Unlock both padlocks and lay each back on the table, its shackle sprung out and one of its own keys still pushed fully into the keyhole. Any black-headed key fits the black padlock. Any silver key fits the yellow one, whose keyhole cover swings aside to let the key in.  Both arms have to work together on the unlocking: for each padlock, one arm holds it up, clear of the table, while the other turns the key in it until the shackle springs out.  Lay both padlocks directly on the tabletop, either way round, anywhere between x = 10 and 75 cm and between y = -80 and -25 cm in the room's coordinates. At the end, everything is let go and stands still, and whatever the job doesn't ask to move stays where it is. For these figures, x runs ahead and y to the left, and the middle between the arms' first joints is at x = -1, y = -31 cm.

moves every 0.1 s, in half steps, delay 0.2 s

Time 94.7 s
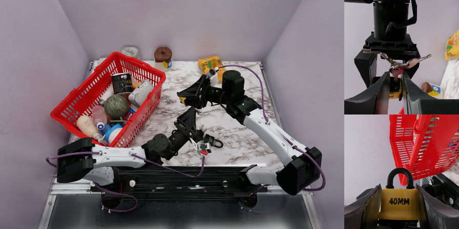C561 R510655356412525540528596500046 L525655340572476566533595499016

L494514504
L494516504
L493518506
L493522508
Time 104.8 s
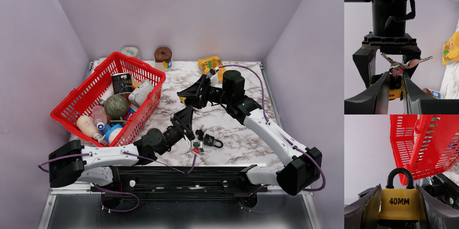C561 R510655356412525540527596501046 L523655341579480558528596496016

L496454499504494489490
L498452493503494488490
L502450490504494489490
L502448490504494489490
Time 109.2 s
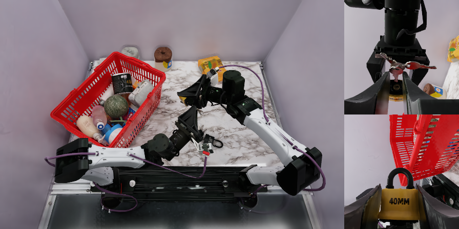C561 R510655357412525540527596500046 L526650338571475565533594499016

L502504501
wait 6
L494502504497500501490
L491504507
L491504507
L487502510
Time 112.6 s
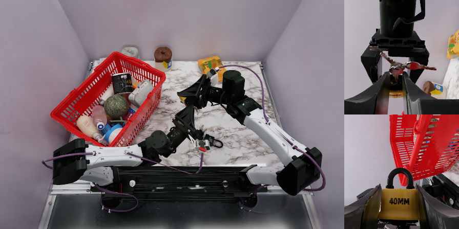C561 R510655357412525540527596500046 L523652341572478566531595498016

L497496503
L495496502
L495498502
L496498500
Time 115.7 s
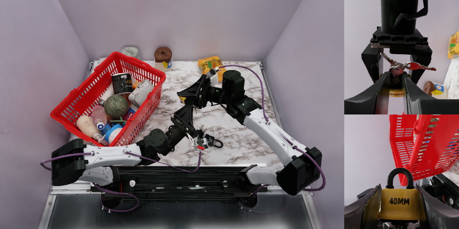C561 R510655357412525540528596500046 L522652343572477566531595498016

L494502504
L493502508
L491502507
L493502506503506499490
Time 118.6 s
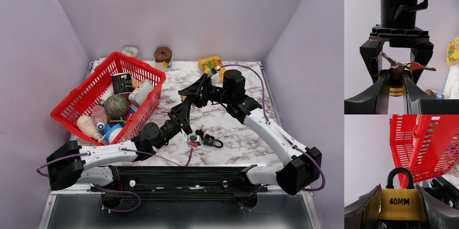C561 R511655358413525542528596500046 L520652346579477557530595496016

R498500493 L480508529470492538490
R498502493 L480510529469490541490
R498502493 L480512529469490541490
R498506493 L480514529470492544490
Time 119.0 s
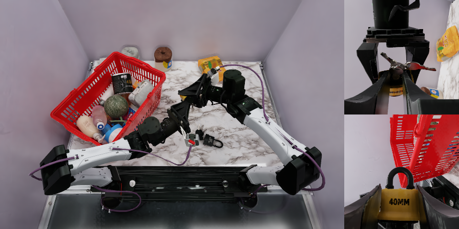C561 R511655358412525541527596500046 L520652346583493555518597486016

R498506493 L479514526470492544490
R497506492 L479514526470492544490
R498506493 L479514526472492545490
R498508493 L479516526480490533490
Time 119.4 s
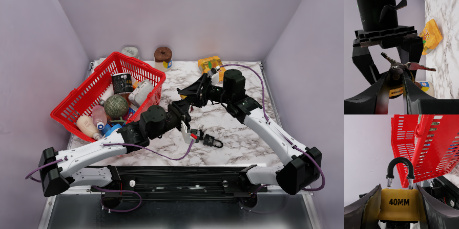C561 R511654358412524541527596500046 L520652346584516552499596472016

R498508493 L478516528489488523490
R498510493 L478516528495486513490
R498508493 L478514528497486512490
R500510496 L480514529504484500490
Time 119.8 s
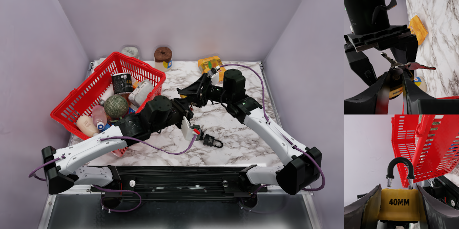C561 R510654358412524541526596500046 L520651346582531548486592464016

R500508496 L480514529513480488490
R500508496 L480514529521478478490
R500506496 L479512531526476472490
R500500496 L481508531527474470490
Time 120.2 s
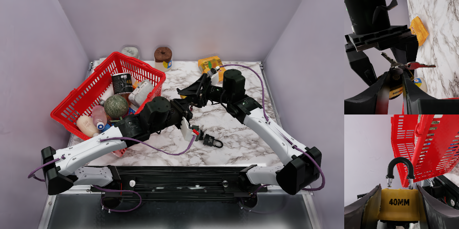C561 R510655358412525541527596499046 L520652345583527548490593466016

R500498496 L481504531528472468490
R500496496 L485504526528470468490
R500496496 L489502522528470468490
R500496496 L489502522523474475490
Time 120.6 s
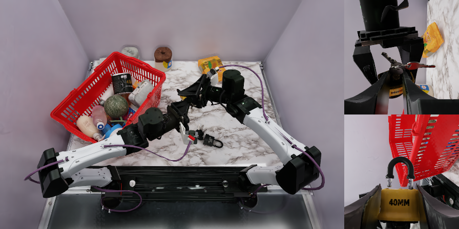C561 R510656357412526540528596499046 L520653345585506552507597477016

R501496496 L493502517521474474490
R501496498 L496500511521478474490
R500496496 L496500511520478478490
R500496496 L496500511514482486490
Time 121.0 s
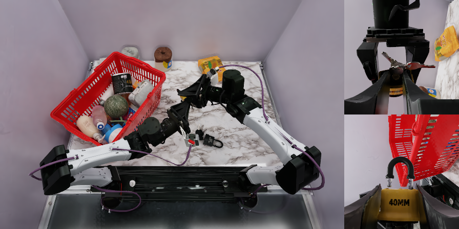C561 R510656357412526540528596499046 L520653346581488557523597487016

R500496496 L494500509509486493490
R500496496 L494500509505488498490
R498498495 L494502509504490500490
R500498496 L494502509504490500490
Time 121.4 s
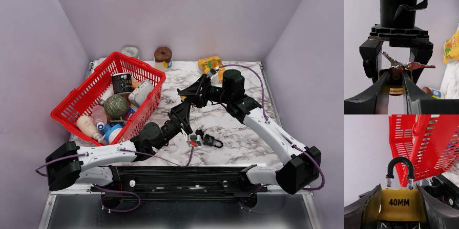C561 R511655358412526540528596499046 L520653346578479559530595493016

R500500496 L494504509504492500490
R500500494 L495504507502492501490
R500502494 L495506507501494503490
R500502494 L495506507499494502490
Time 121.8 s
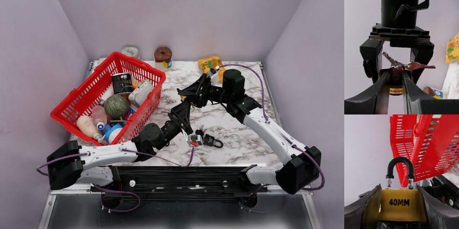C561 R510655358412525541527596500046 L520652346577477560532595495016

R500502494 L495506507499494502490
R500502494 L495506507499494502514
R500502494 L495506507499494502512
R500502494 L495506507499494502511
R501504496 L494502509
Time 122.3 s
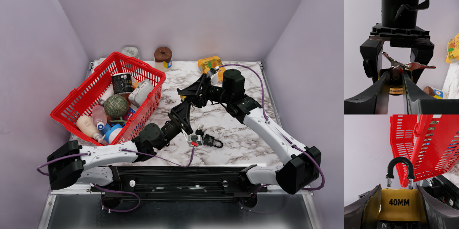C561 R510655358412525540527596500046 L520652346576477560532595496021

R501504496 L493502508
R501504496 L493502508
R501504496 L488504502
R501504496 L483506495
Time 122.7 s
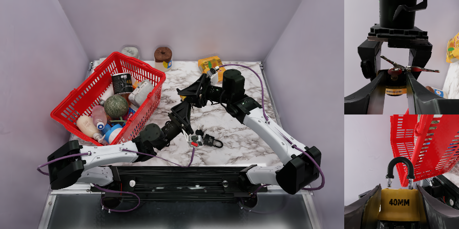C561 R510655358412525540527596501046 L520653346576478560531595496027

R501504496 L469510479
R503504497 L456516465
R506502502 L479508449497496501472
R508502507 L509496445497498501472
R507506514501508498490 L533492449499502502483
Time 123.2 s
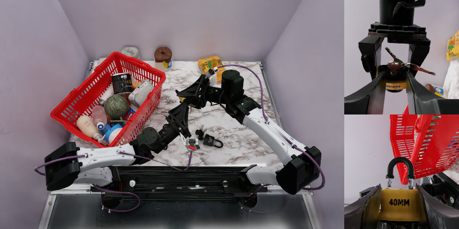C561 R509655356411525538527596501046 L516654343575477562532595497022

R504518523500510496490 L559488448502512505500
R501524524498510495490 L564474463504514501500
R501522524498508495490 L567460466505516498500
R500518522497508497490 L561460464506518496500
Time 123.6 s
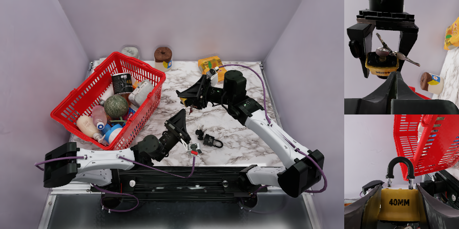C561 R510652354410523537526597503046 L516656339570480569530595497000

R500514517499506497490 L556464468506520496500
R499510513 L551466475506520496500
R500502506 L549466479506522496500
R499496502 L549464480506522496500
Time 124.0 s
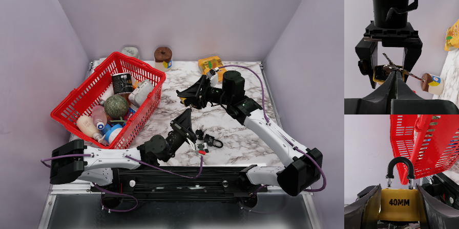C561 R510655356412525540528596500046 L521655339569480570530596498000

R497496497 L551464479506524496500
R496496494 L552462482506524496500
R496496494 L550464481506524496500
R495500491 L547466480508524497500
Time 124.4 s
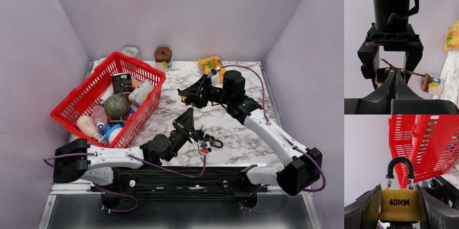C561 R511655358413525543528596500046 L523654340568481571530596498000

R495500490497494501490 L542468476507524498500
R495500490 L540470475507526498500
R495500490 L540470475506526496500
R495500491 L540470475506526496500
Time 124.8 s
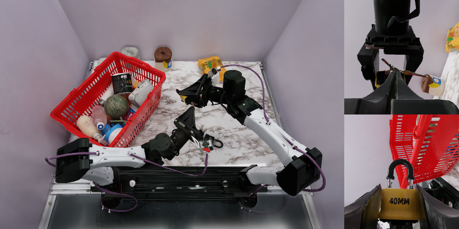C561 R511655358413525543528596501046 L524654341568480571530595498000

R497500492 L537472476505524498500
R497500492 L533480476504522500500
R498500495 L527494481504518501500
L522502483503516503500
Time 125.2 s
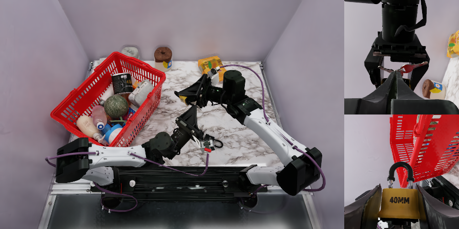C561 R511655357412524541527596501046 L526650340570478568532595498000

R502502505 L516500487502512501500
R504502506 L507502492
R506502511501506498490 L501506498
R506502511501506498490 L497506501
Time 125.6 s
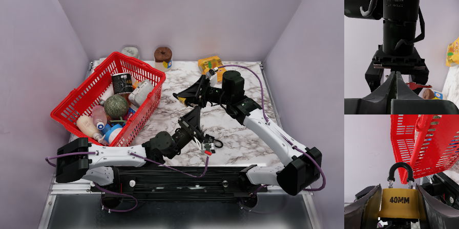C561 R509655355411524538527596501046 L529649337575477562531595498000

R506502511501506498490 L495508502
R505500509 L495506502
R503500508 L495506502
R502500505 L497508503
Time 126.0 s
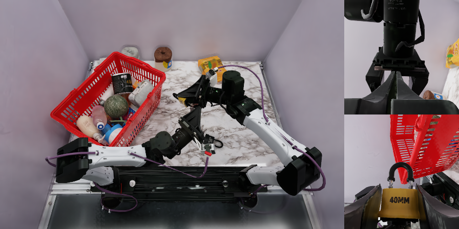C561 R510655356411525539527596501046 L529649337576477561531595498000

R501498503 L497506503
L497506501
L497506501
L498506499
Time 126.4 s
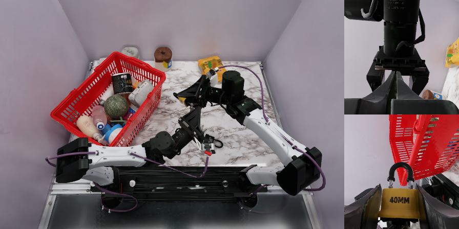C561 R510655356412525540528596500046 L529649337575477562531595497000

L500506500
L501506498
L501504498
L501504498
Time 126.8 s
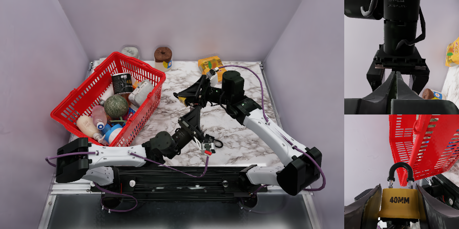C561 R510655356412525540528596500046 L529649338575477563531595497000

L496510499
L492514499500500504500
L488514502
L486506507
L486496507
L485492511
L482490512
